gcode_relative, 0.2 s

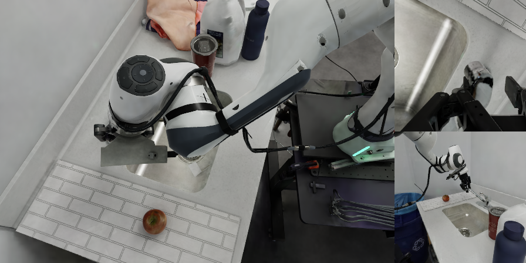R 754 161 131, 36 -10 -93, 91 24 33, 48. Camera 530 432 747, 3 -45 -89, -100 -7 0

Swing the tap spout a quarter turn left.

G91 G1 X33.6 Y3.3 Z-0.1 A4.3 B-0.4 C-10.1 S47.6
